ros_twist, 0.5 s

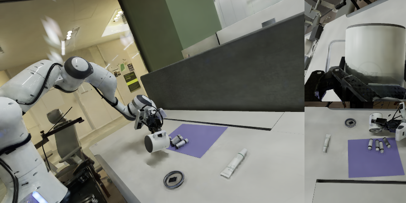R 479 -32 86, -52 -76 -40, -26 58 -77, 85. Camera 169 -671 429, 49 85 -19, 76 -53 -39

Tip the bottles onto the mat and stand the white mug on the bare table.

twist: {linear: {x: -0.025, y: -0.013, z: -0.004}, angular: {x: -0.27, y: -0.64, z: -0.15}}
gripper: {position: 0.044}
